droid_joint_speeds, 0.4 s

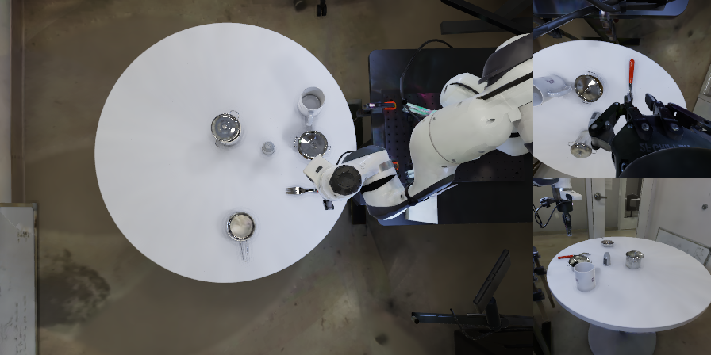R joints 51 2 -27 -156 2 158 21, 374 164 150, 1 1 -100, -2 100 1, 37. Camera 548 218 1430, 0 -7 -100, -100 2 0

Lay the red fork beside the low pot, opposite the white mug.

[0.04, 0.01, -0.04, 0.00, 0.01, 0.01, -0.01, 0.59]
